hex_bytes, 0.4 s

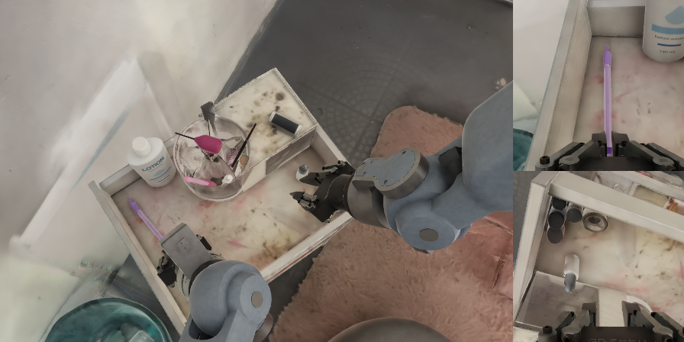R 70 760 189, -40 87 27, -58 -1 -82, 26. L -157 858 105, -42 85 32, 74 12 66, 7. Camera 876, 0 96 28, 100 0 0

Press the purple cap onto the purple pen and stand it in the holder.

7F5A2D89676F8EA7A4C037F07B66306FF8957AEFFF
